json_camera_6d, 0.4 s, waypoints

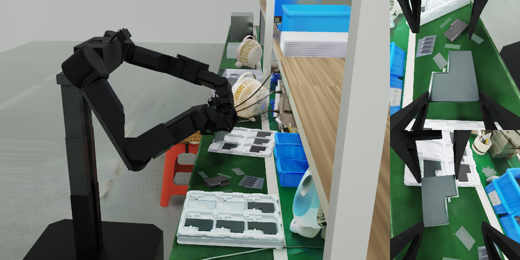R 106 4 1875, 50 42 76, 86 -16 -48, 76. L 124 -5 1974, -4 86 -51, -91 18 36, 65. Camera 805, 0 -94 -34
{"right": {"position": [0.106, 0.004, 1.875], "rotation": [0.079, -0.896, 0.437, 0.863, -0.157, -0.480], "gripper": 0.076}, "left": {"position": [0.124, -0.005, 1.974], "rotation": [-0.403, -0.481, -0.779, -0.915, 0.179, 0.363], "gripper": 0.065}}

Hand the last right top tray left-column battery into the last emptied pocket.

{"right": {"position": [0.149, 0.081, 1.740], "rotation": [0.475, -0.843, 0.253, 0.612, 0.110, -0.783], "gripper": 0.078}, "left": {"position": [0.168, -0.047, 2.122], "rotation": [-0.322, -0.295, -0.899, -0.946, 0.063, 0.318], "gripper": 0.052}}
